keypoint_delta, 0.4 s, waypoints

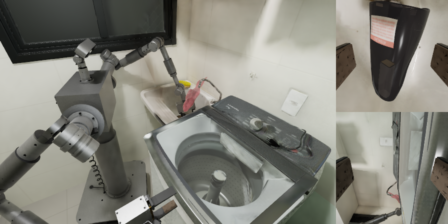R 11 530 278, 86 -8 50, 6 100 4, 78. L 175 828 1142, 26 97 2, 96 -26 10, 78. Camera 645, 0 56 83, 100 0 0

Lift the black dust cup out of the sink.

R500500500 L505507483508495493499501508
